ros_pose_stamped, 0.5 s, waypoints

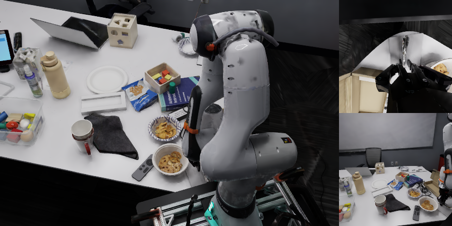R 242 -5 28, -9 3 -100, 6 100 3, 26. Camera -365 333 1159, 62 -20 -76, -29 -96 1
pose: {position: {x: 0.2418, y: -0.0048, z: 0.0276}, orientation: {x: -0.028, y: -0.999, z: -0.016, w: 0.044}}
gripper: {position: 0.0256}

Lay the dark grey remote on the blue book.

pose: {position: {x: 0.2478, y: 0.0055, z: 0.1080}, orientation: {x: -0.043, y: -0.998, z: -0.014, w: 0.045}}
gripper: {position: 0.0291}
